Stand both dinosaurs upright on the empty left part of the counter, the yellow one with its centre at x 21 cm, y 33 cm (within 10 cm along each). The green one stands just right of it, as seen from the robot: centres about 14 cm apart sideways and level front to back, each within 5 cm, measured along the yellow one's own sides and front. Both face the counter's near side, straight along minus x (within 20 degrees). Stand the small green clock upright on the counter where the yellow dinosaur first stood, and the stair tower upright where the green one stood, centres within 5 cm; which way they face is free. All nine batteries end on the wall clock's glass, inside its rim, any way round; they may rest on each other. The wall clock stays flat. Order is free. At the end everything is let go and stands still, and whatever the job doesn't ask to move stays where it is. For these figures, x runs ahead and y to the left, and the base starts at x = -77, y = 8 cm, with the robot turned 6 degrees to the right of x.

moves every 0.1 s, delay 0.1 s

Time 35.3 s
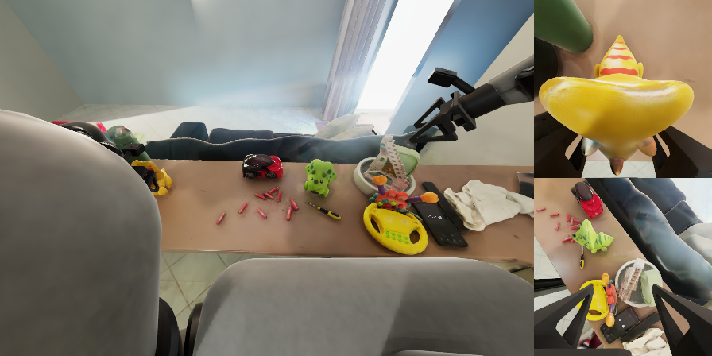C547 R595562347456584533560500580089e612505243 L398609334500594533600500500069e412516251

L499503502
L499504503
L499502502501501501522
L500500502501501501522
L500499501501500500515
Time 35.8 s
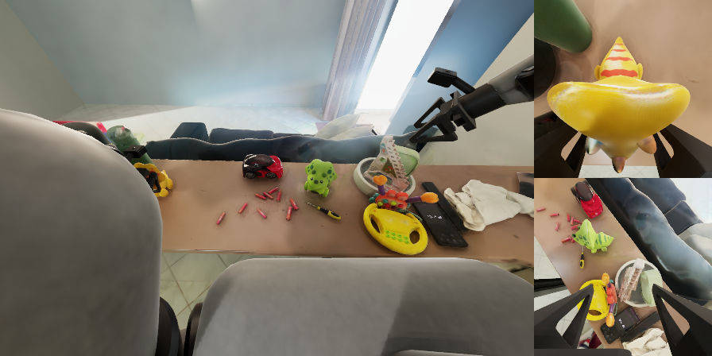C547 R595562347456584533560500580089e612505243 L398610335499594534600501500089e412516252

hold
hold
hold
hold
hold
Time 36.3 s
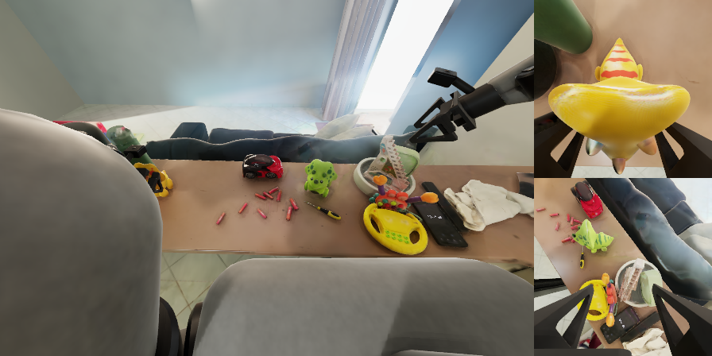C547 R595562347456584533560500580089e612505243 L398611335499594535600501500090e412516251

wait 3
L500488498
L500478496
L500467493498505501500
L499462491497510501500
L500463489497515501500
L500465488498517501500
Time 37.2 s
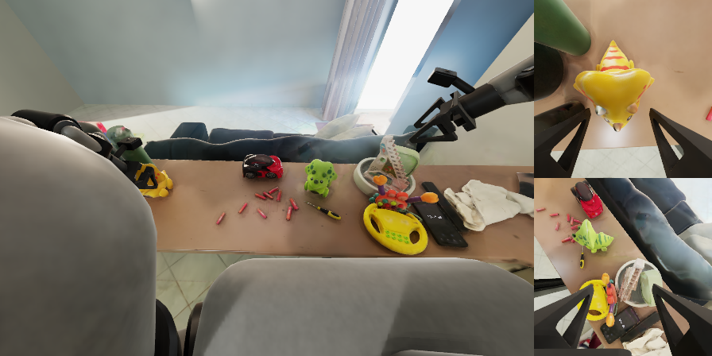C547 R595562347456584533560500580089e612505243 L399598331504595531599500486090e413511245

L502472482497518501500
L503475479496519502500
L508478478496519502500
L512481478496518502500
L519484483497518502500
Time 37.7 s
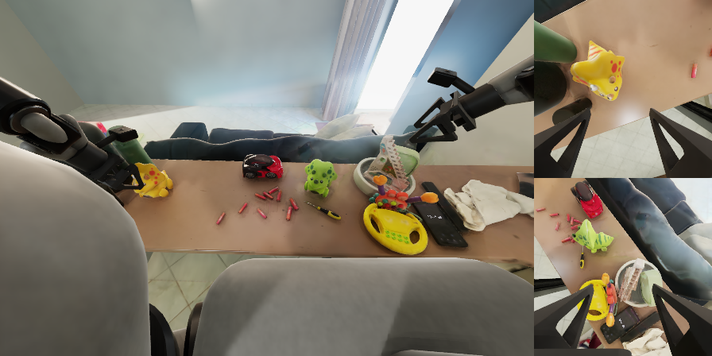C547 R595562347456584533560500580089e612505243 L403587322511597522589500454090e415505236

L522485488497519503500
L526488492497520503500
L527490495497520503500
L528492498498519503500
L528492500498519503500
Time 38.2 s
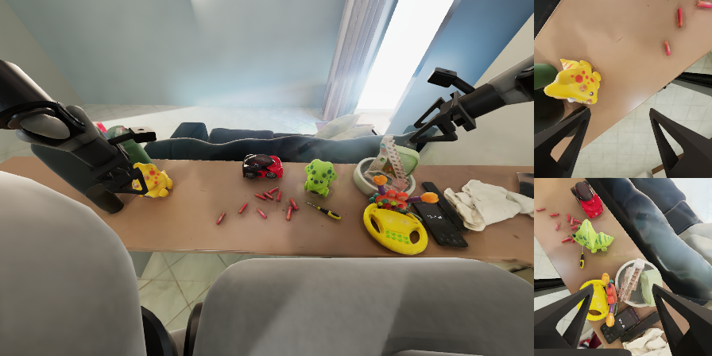C547 R595562347456584533560500580089e612505243 L416583318512598513568501427090e416504231

L529493501498520503500
L530493502498520503500
L531494503498520503500
L530494504498520504500
L530495505499520504500
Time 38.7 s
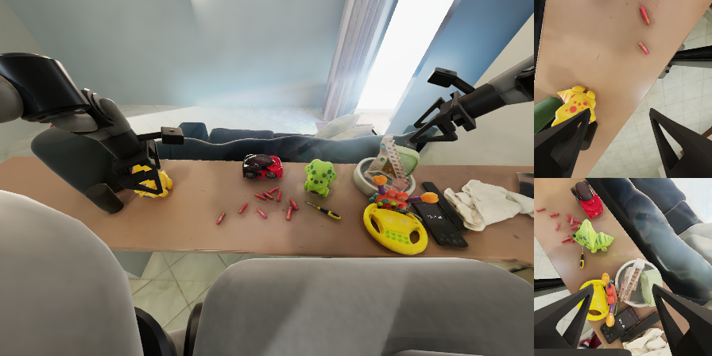C547 R595562347456584533560500580089e612505243 L430580319510599504540500408090e416504233

L530495506499520504500
L530495505499520505500
L530494506500520505500
L531494506500520504500
L530495506500520504500
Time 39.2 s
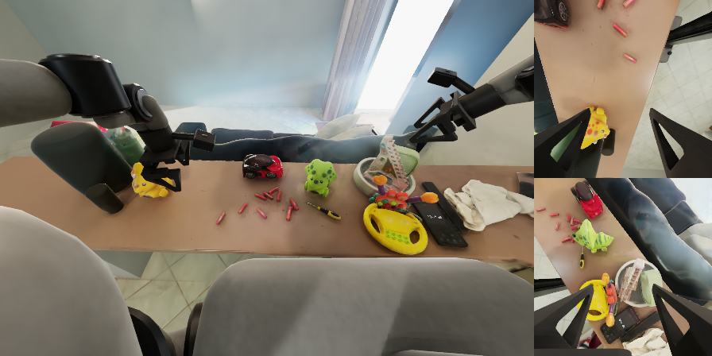C547 R595562347456584533560500580089e612505243 L445579321503600500506500400090e415505240

L530495507501521505500
L530495507502521505500
L530495507502520504500
L530495506501520504500
L530495506502520505500
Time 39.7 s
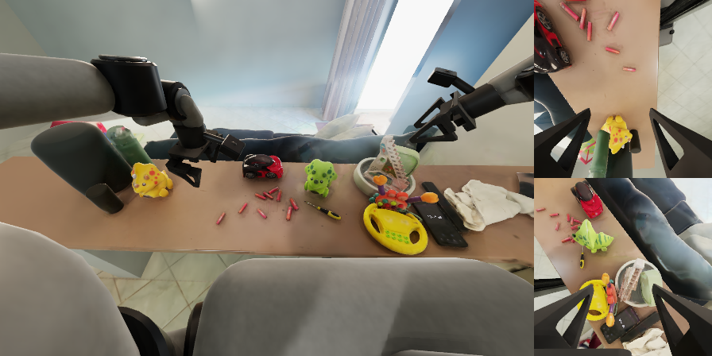C547 R595562347456584533560500580089e612505243 L459579324496600501472500404090e416506248

L531496506503520505500
L531496506503520504500
L531497505502520504500
L531497506503520504500
L531497506504520504500e512493518
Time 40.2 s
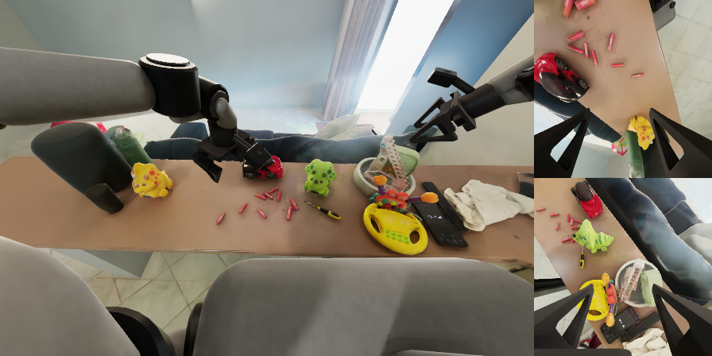C547 R595562347456584533560500580089e612505243 L474578326490599507441500420090e418507258

L530497506504520503500e514491517
L529496508505520503500
L529496509506519503500
L530499506505519503500
L530500506505520502500
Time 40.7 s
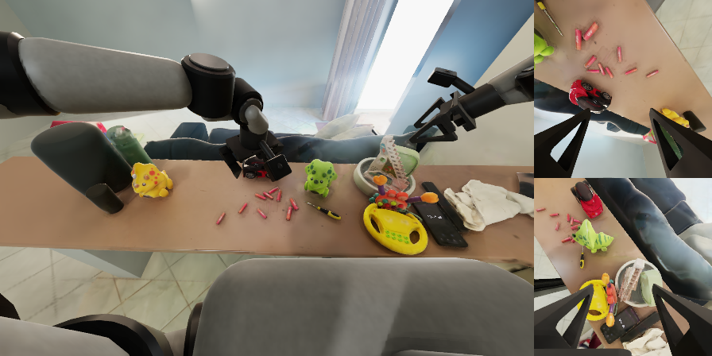C547 R595562347456584533560500580089e612505243 L489579328488598517417499445090e423506266

L531500507505520502500
L530499507505519501500e514497517
L531500506505519501500e515497517
L530500506506519501500
L531500506506519501500
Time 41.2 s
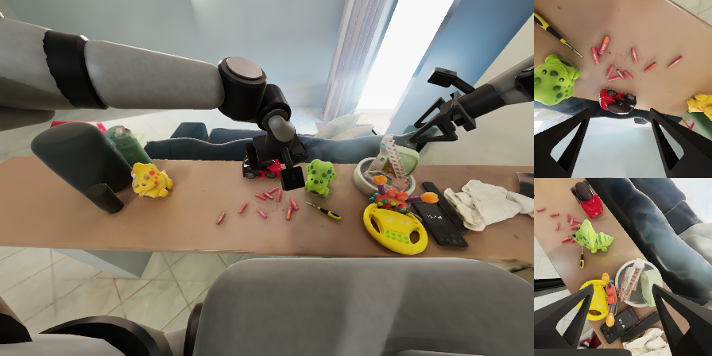C547 R595562347456584533560500580089e612505243 L504580330493596528403499477090e429507275

L530502505506519500500
L531501505506520500500
L531502504505519499500
L532502505505519499500
L531503505505519498500
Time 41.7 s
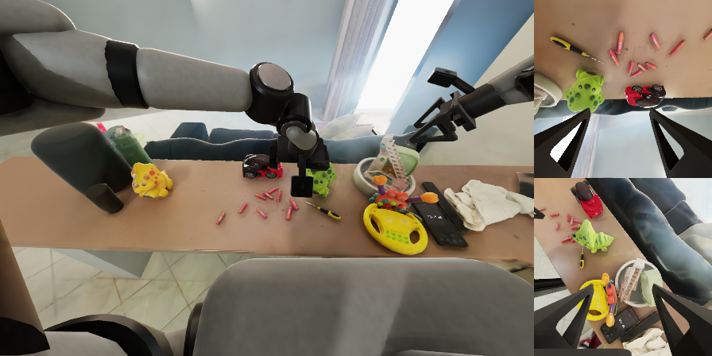C547 R595562347456584533560500580089e612505243 L518582331503593537401499511090e435509283

L531504505505519498500
L527504505504516498500
L524504504504514498500
L514501503503508498500
L511502503502507499500
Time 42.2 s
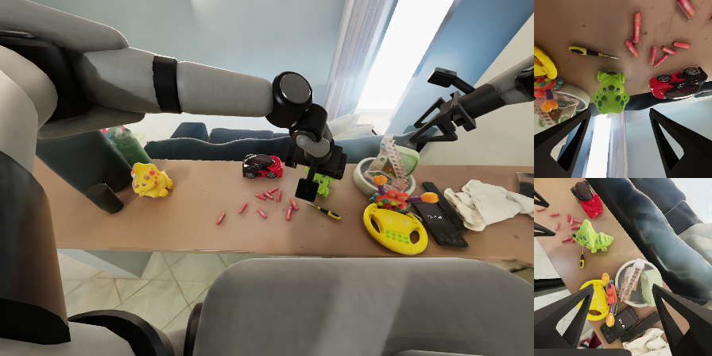C547 R595562347456584533560500580089e612505243 L530584332515590541407499537090e440513289

L511503505502508499500
L510502504502506499500
L508502504501504499500
L507503504501503499500
L506503505501502498500
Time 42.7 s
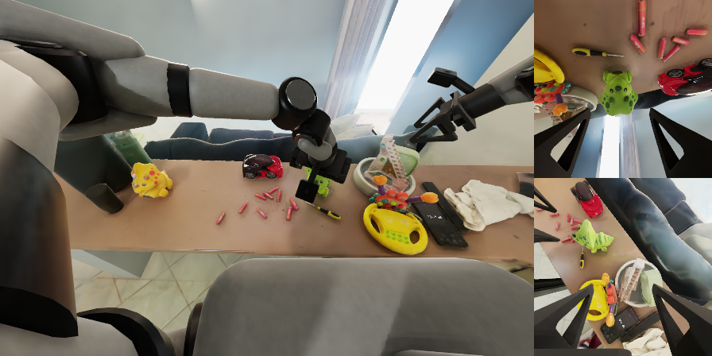C547 R595562347456584533560500580089e612505243 L533587333519589541411499545090e442515291

L504503504
L503504505
L502503504
L502504503
L502504504
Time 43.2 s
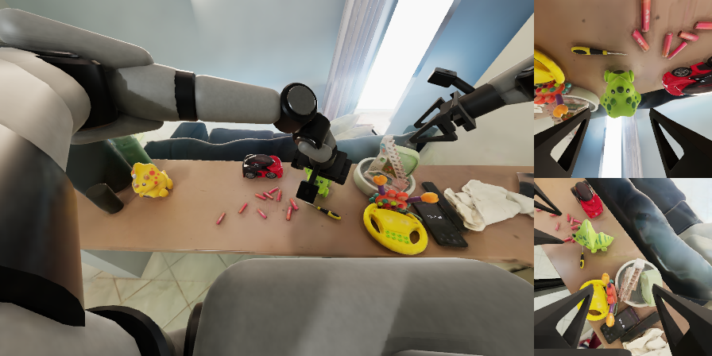C547 R595562347456584533560500580089e612505243 L534588334521589541412499547090e443517292

L502503504
L501500503
L501499503
L501499503
L501499503
L501498503
L501499502
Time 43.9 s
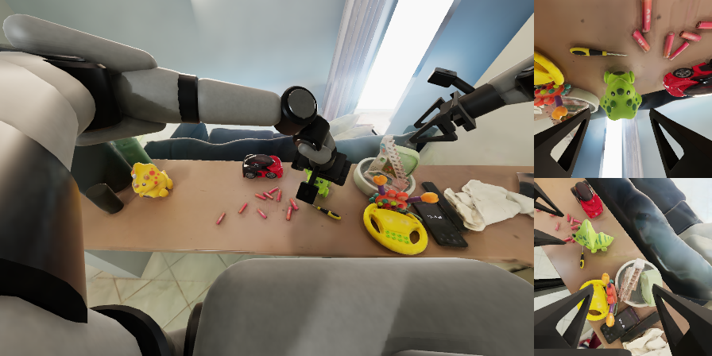C547 R595562347456584533560500580089e612505243 L535589335521589541412499547090e443518293

L500499502
hold
hold
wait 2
L505511503500499501500
L510523507500497501500
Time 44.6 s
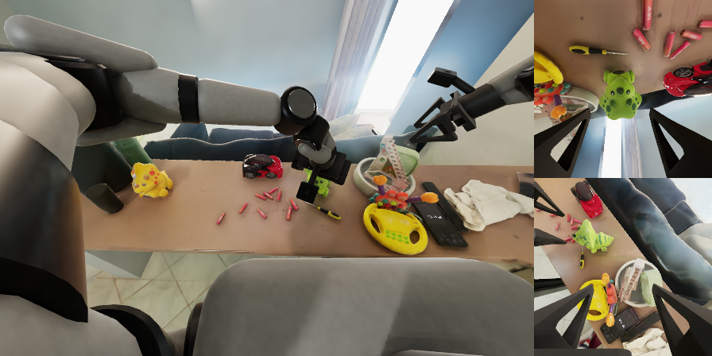C547 R595562347456584533560500580089e612505243 L535590336521588542411500546090e444519294

L509529506499497501500
L507526505499497500500
L505520507
L504519505500498500500
L503510502
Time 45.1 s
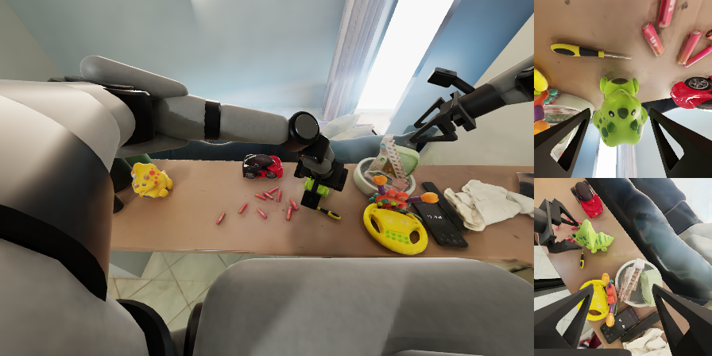C547 R595562347456584533560500580089e612505243 L538603340518589542409499541090e448526297

L503508501
L502508503
L501507502
L501507501
L503506502
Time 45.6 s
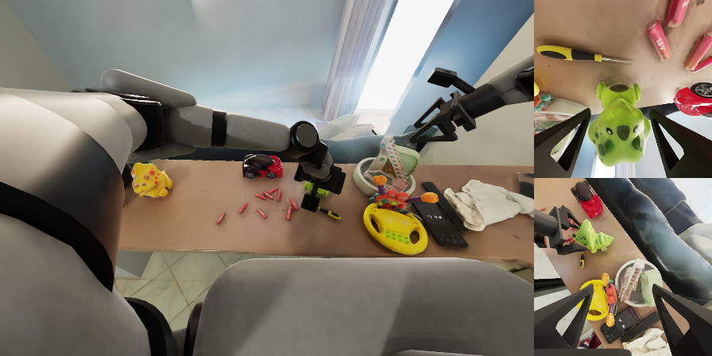C547 R595562347456584533560500580089e612505243 L539607341518589542409499541090e449529299

L501506502
L502505500
L502505501
L502506501
L501505501
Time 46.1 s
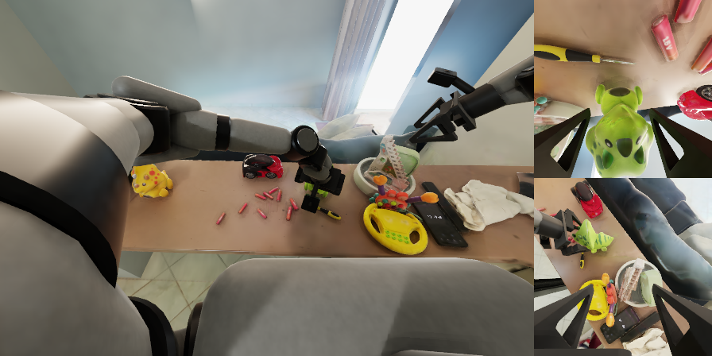C547 R595562347456584533560500580089e612505243 L539610342518589542409499541090e451531299

L501502501500500500494
L501500500500500500494
L501500499500500500489
L500500499500500501489
L499499500500500501489
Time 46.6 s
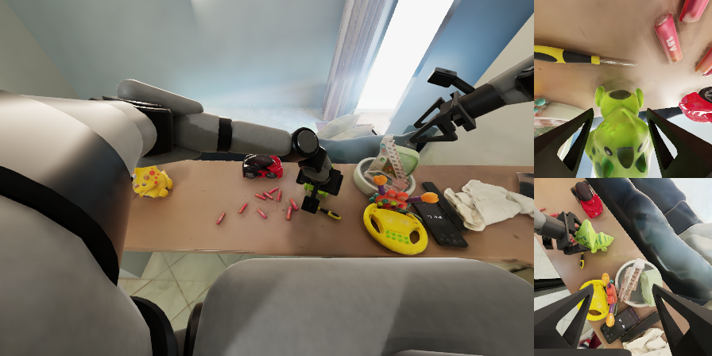C547 R595562347456584533560500580089e612505243 L540611342518589542409500541073e451532300

L500499500500500500489
L499499500500500500489
L500499500500500500489
L500499500500500500494
L500499500500500500494
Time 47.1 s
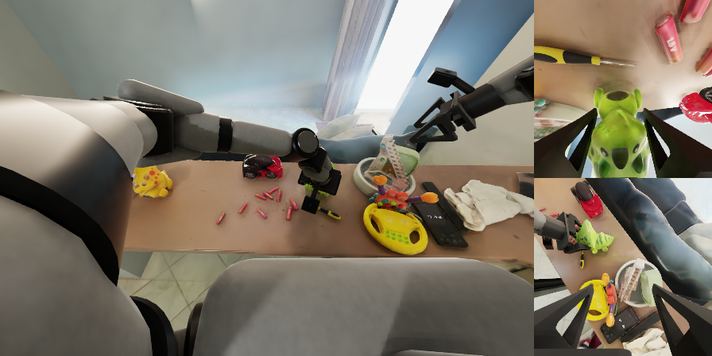C547 R595562347456584533560500580089e612505243 L540611342518589542409500541069e451532300

L500499500500500500494
L500499500500500500504
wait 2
L499487499
L497476499
L486472496500499500500
L476472497501497500500
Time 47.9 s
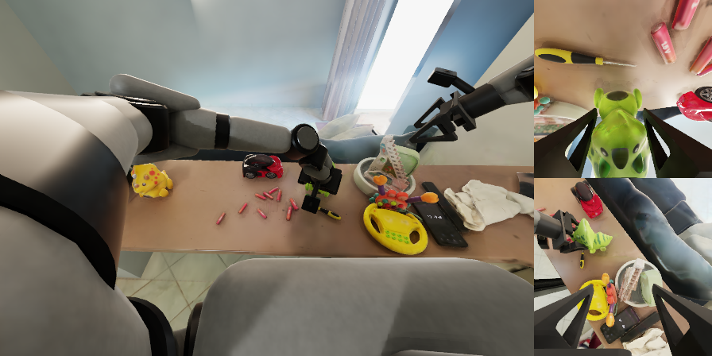C547 R595562347456584533560500580089e612505243 L539605341519589541409500541069e448529297

L465483494500496501500
L462488494501495500500
L462493493501495500500
L463494493500495500500
L464493495501495499500
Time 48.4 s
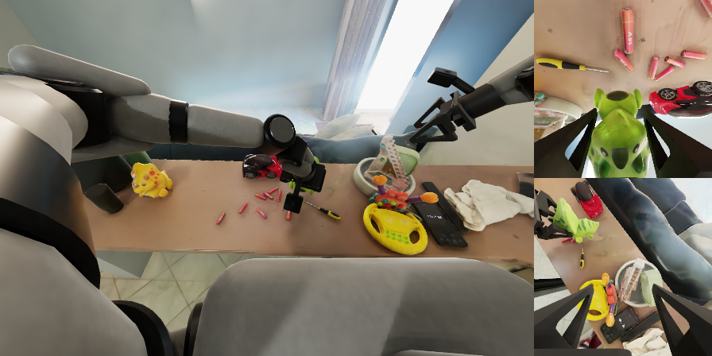C547 R595562347456584533560500580089e612505243 L521602336514590541406499534069e436521288

L464493494502495499500
L463495494501495500500
L463496494501495500500
L463496495501496499500
L464497494501496499500
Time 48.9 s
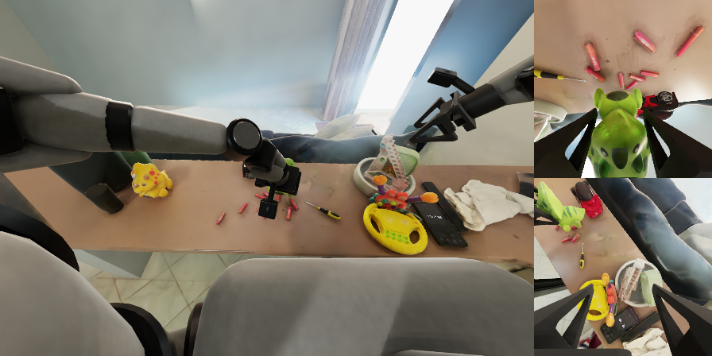C547 R595562347456584533560500580089e612505243 L503601332512589543404500527069e426516276

L463498496501495500500
L463499496501495500500
L463500498501496500500
L463501499501496500500
L463501503500496500500
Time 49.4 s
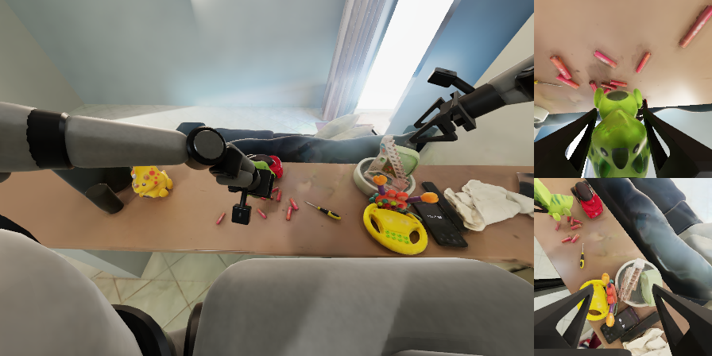C547 R595562347456584533560500580089e612505243 L484602330508589545402500518069e419512263

L463500505500496500500
L460499507501495501500
L460497507501495501500
R508507497501506500460 L461497505500495500500
R516515494501512500460 L461496506500495500500
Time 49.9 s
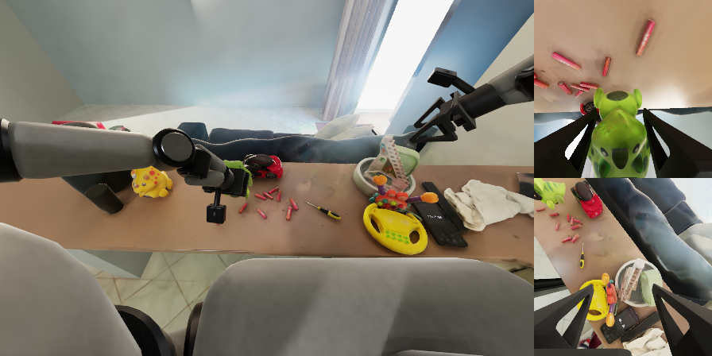C547 R595563348457583534561499579076e612505243 L467603332505589545401501511069e417510254

R518519491501514501468 L461496506501495501500
R518516493501513501488 L461496507501495501500
R512513495501510501500 L461496506501495500500
R507513498501508501500 L461495507501495500500
R503512500501507501500 L463496507501495500500
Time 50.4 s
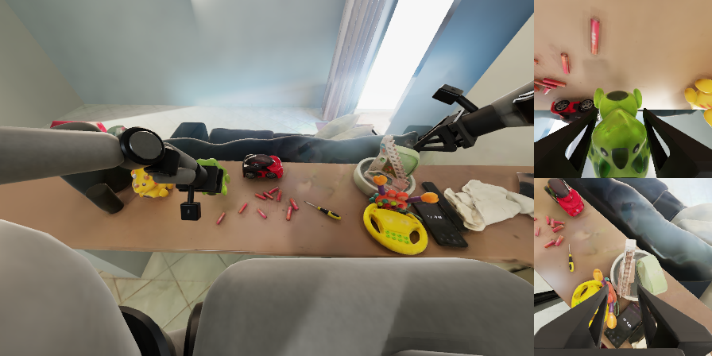C547 R602572345464582544576499566043e612505240 L448602333501589545400500502069e415509248

R501510501500506501500 L466498506500496500500
R498508502500504500500 L472501504500497500500
R497507502 L476504503500497501500
R497506500 L487502502
R497505501 L491504503
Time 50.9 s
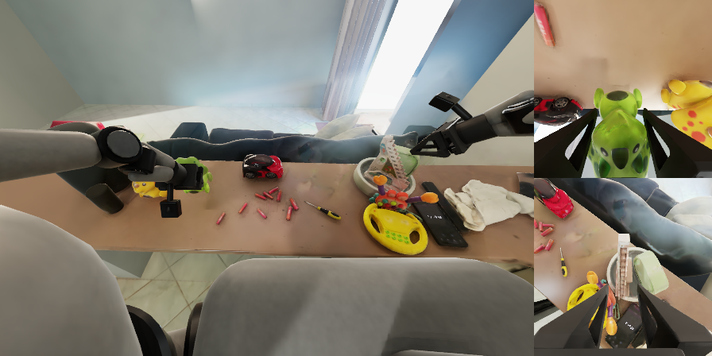C547 R603576346466582546579498561043e612506241 L435604335497590544400499496069e415509246

R498505501 L493506503
R498504501 L493504504
R499502500 L498505503
L500506503
L499505503
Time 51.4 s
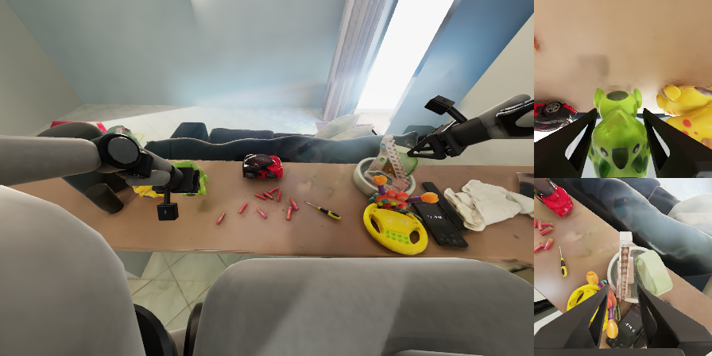C547 R602577346466582546579499561043e612506241 L433607335497589545400499496069e415510247

L499504502
L500505502
L501503503
L501503502
L501504502
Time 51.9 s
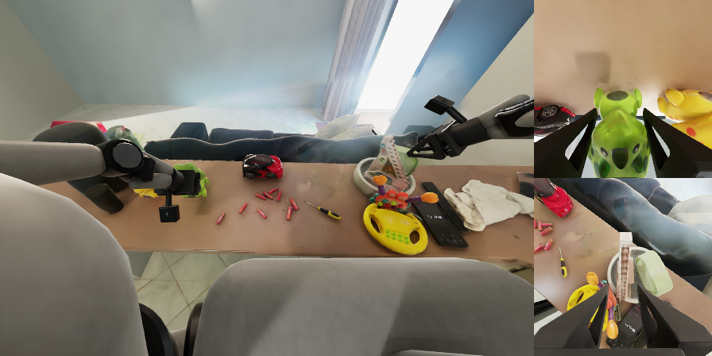C547 R602577346466582546580499561043e612506241 L432610335498590544400499496069e414511249

L500502502501500500522
L500500502501500499522
L500499502501500499515
L499499502
L499499501
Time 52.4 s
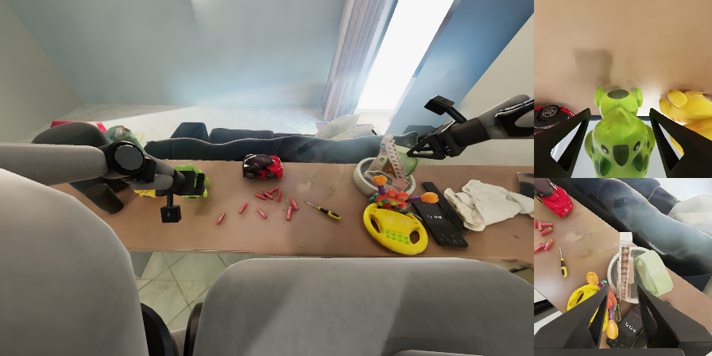C547 R602577346466582546580499561043e612507242 L433610336498589546400500496090e414511248

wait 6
R497509505 L500489498
R495519511500501501500 L500480495500500501500
R492522510 L500469491
R495518507500501501500 L501463490
R497511506 L499465491
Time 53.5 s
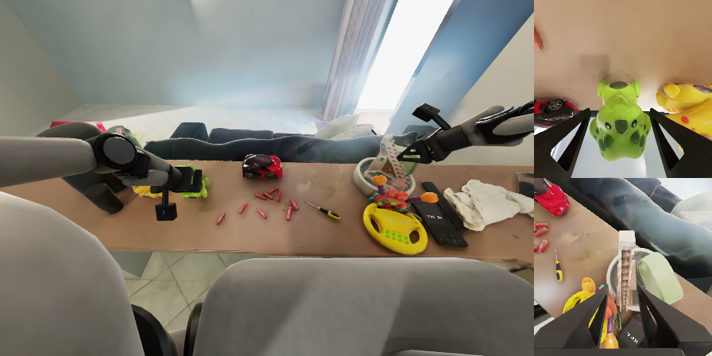C547 R599584349466582546580500560043e613509246 L432602333498589545400500496090e415509244

R499509506500502500500 L494464495
R499509505 L490463496
R498509504 L488462497
R499508503 L484465499
R500507503 L479467501
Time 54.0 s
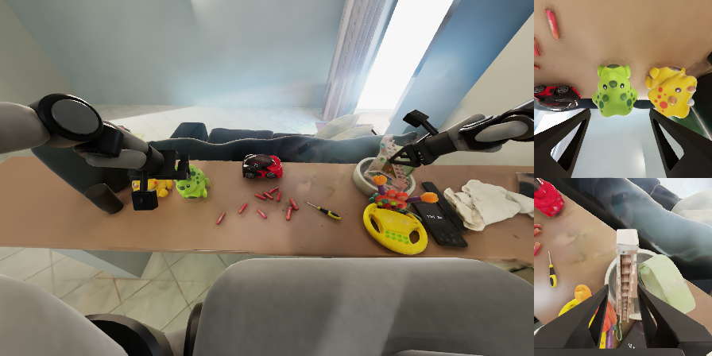C547 R597589352466582547581500559043e614512250 L428586331498589546400499496090e416504235

R500506503 L476469502
R501504502 L486480501
R500503502 L488483500
R502502502 L489483499
R501502502 L486480502
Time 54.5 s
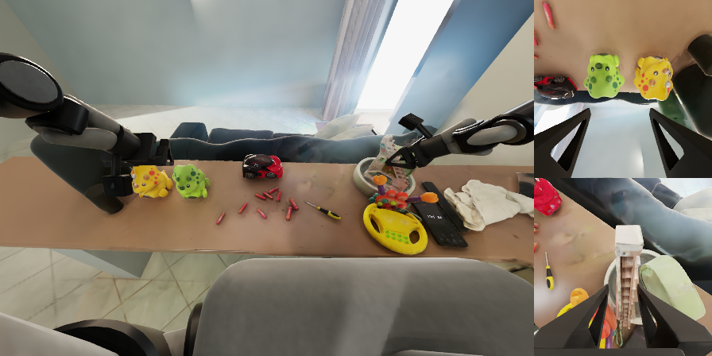C547 R597592353466582547581500559043e614513251 L419576332498589545400500496090e417503233

R502501502 L489483501
R501500502 L492488499
R502500502 L493489500
R502500501 L495490500
R502500501 L496492499
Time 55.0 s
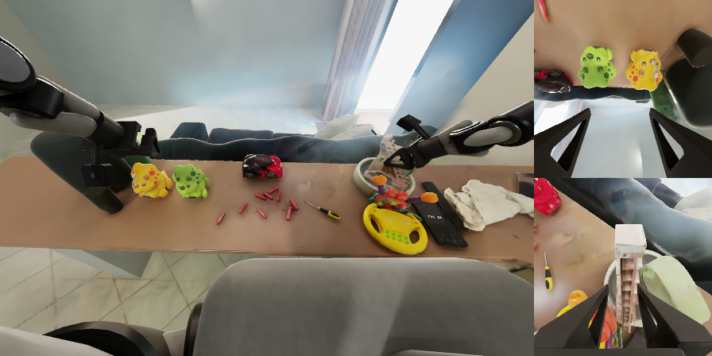C547 R596593353466582546581500559043e614514252 L415571332498589546400500495090e417502233

R501501502 L499494499
R501504503 L500496499
R500505503 L500497499
R500504503 L500497499
R501501502501500499460 L501497499
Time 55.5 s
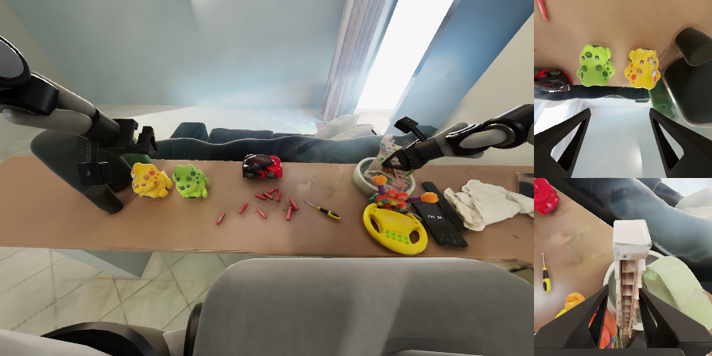C547 R596595354466582546581501559043e614515253 L415570332498589546400500495090e417502233

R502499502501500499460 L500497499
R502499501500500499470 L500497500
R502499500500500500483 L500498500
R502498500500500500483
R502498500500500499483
